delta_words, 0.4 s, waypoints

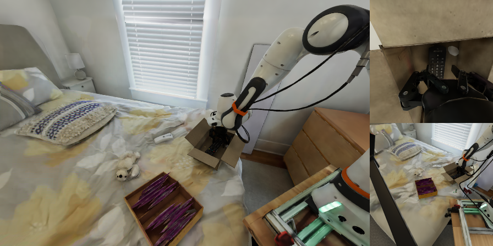R 243 607 652, 4 100 -2, 77 -4 -64, 74. Camera 624, 2 56 83, 100 -4 0

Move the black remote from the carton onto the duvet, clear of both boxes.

R left 5 down 9 away 8 tipaway 1 tipleft 1 open 1
